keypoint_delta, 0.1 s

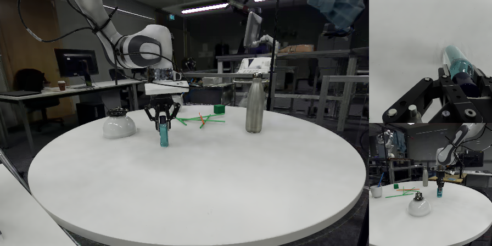R -86 229 724, 0 100 1, -98 1 -21, 31. Camera 300, -1 28 96, 100 3 0

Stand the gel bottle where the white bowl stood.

R502500505469501491529500503
